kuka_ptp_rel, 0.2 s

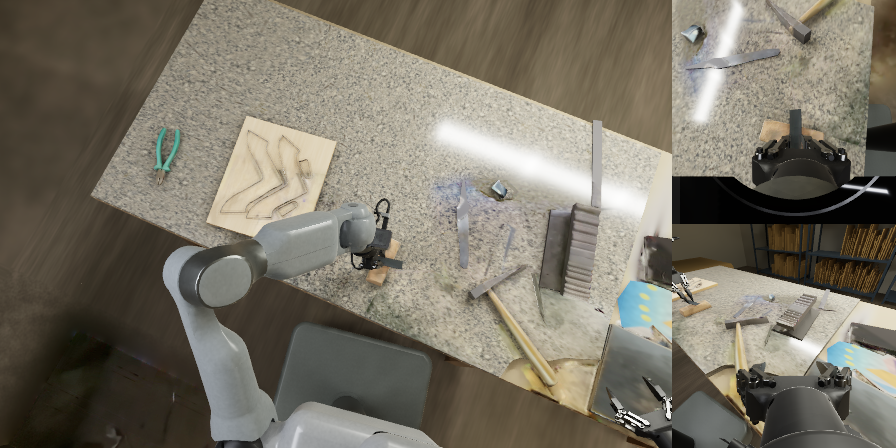R joints 55 -42 -67 95 37 -25 -78, 297 -567 135, 71 40 -58, 50 -87 1, 89. L joints 112 70 -65 -99 -84 23 34, 453 35 54, 2 -34 -94, -100 -3 0, 22. Camera 195 94 1372, 24 6 -97, 25 -97 0

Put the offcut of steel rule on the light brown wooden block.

L: PTP_REL {A1 0.73, A2 0.13, A3 0.07, A4 0.06, A5 0.09, A6 -0.27, A7 -0.75}
L: GRIP(0.0)
